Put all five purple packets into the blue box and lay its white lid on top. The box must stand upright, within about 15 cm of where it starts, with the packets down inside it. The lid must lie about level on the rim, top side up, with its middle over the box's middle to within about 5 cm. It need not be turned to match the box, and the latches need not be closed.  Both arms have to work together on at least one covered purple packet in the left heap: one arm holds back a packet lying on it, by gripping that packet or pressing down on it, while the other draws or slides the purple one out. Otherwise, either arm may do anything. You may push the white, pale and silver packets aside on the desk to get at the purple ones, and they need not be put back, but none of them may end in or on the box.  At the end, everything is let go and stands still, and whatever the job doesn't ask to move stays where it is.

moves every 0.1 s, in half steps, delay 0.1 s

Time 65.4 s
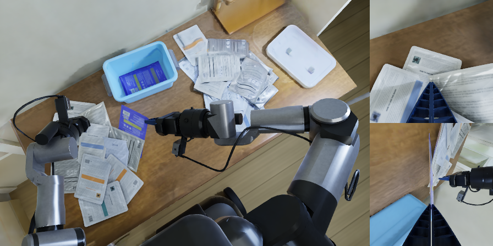C577 R469716302418555514445429455001e586649281 L395748312489582557598500519000e418671212

R600474499511498494500 L501502503
R601476499511498494500 L500500504
R599476500512498492500 L500500504
R563490499507500494500 L500498504
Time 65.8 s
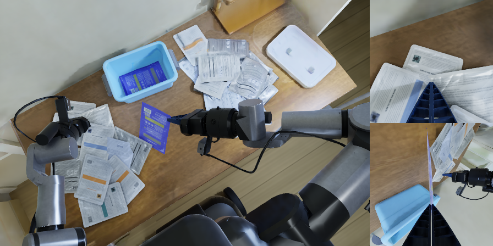C577 R486711302419556517444435448001e597638275 L394749312489582556598500520000e418672212

R522502498 L502498505
L501500503
L501500503
L501500503
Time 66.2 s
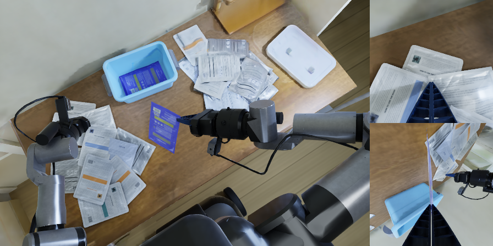C577 R491710301420558518443437447001e601633272 L394749312489582557598500519000e418671213

L501502503
hold
hold
L501500503
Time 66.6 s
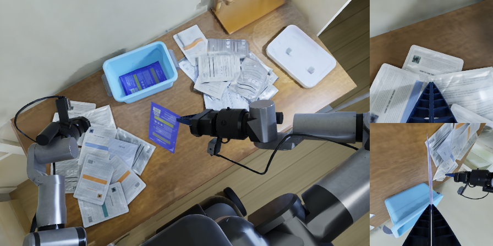C577 R491710301420558518443437447001e601633272 L394749312489582557598500519000e418671213

L501502503
hold
hold
hold
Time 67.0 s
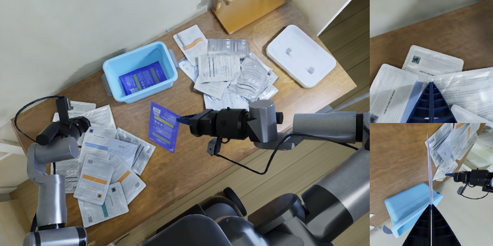C577 R491710301420558518443437447001e601632272 L394750312489582557598500519000e418671213

hold
R505458509 L501462498
R511418515 L500424496
R504426527486520503500 L485408473501500503514
R498458533467542506500 L478414446501500503512
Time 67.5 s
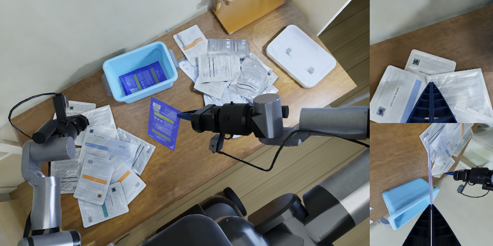C577 R492699305421557520441434454001e601625272 L396737311490582557598499519003e412671207

R491474539460550508500 L472418424499500502523
R487476544461552511500 L472418418500498500515
R483470549463552511500 L471418415502498501522
R480470550461552511500 L473420416502500501515
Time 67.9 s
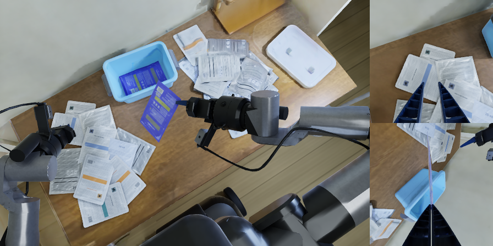C577 R491695313427560531436424496001e601627272 L392723297489582557598499519028e403669194

R477470553461552512500 L481452450499500502508
R476472555463552513500 L489484485
R475478570463546511500
R468478582461540511500
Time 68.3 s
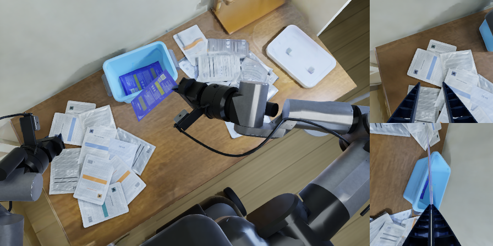C577 R488692323436566539449425542001e595639277 L389715289489582557598500519039e398667186

R463488606462534509500
R456496618462526509500
R461518603467522508500
R467534584474518507500
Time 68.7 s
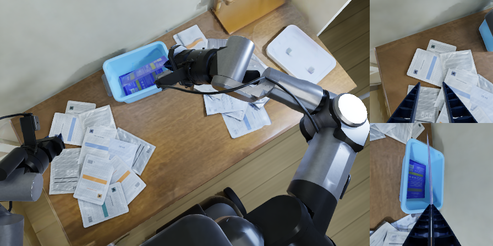C577 R480692346440573532468441574001e579648286 L389715288489582557598500519039e398667186

R479566543486510503500
R485584516
R492590499
R494580498
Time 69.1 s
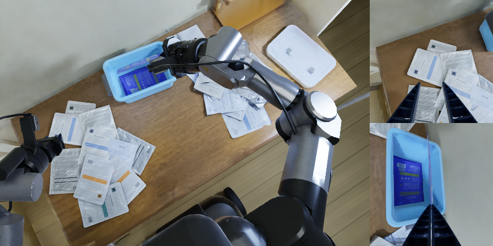C577 R477707352440574530472445579001e569655288 L389715288489582557598500519039e398666186

R492566499
R490562498e477536489
R496538500e484524492
R500512500
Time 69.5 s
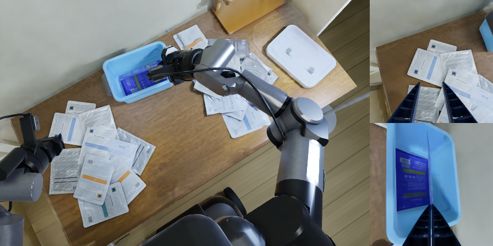C577 R475718352441575530471445579001e566661287 L389715288489582557598500519039e398666186

R501498503
hold
hold
R501500503500500500522
